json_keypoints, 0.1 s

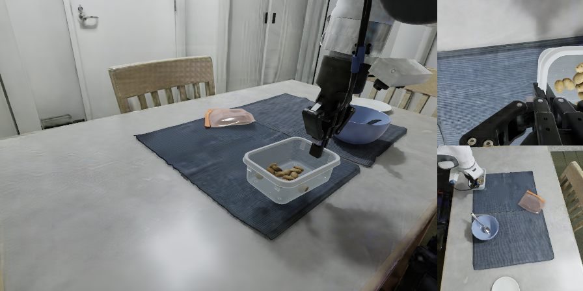R 398 83 83, 2 9 -100, 6 99 9, 5. Camera 186 514 314, 67 -59 -46, -64 -77 5
{"arm": {"points": [395.6, 72.0, 202.7, 397.1, 70.6, 82.0, 398.6, 95.6, 84.4]}}

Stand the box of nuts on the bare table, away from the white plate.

{"arm": {"points": [391.5, 69.4, 203.4, 390.7, 69.8, 83.0, 391.7, 89.7, 84.7]}}
